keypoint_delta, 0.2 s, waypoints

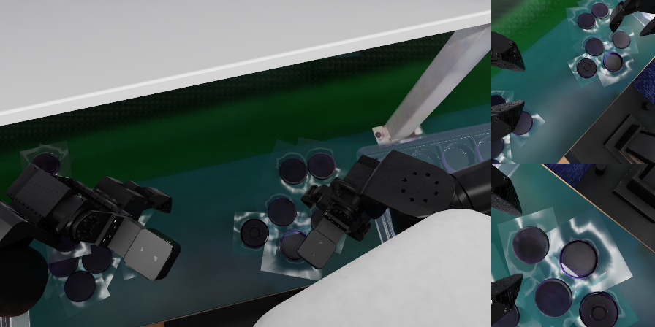R 171 840 148, 0 100 0, -80 0 60, 79. L -144 679 113, 25 97 6, -50 19 -84, 40. Camera 888, 0 95 30, 100 0 0

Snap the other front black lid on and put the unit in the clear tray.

R500509499496501503503501498 L500500500502499504498501496
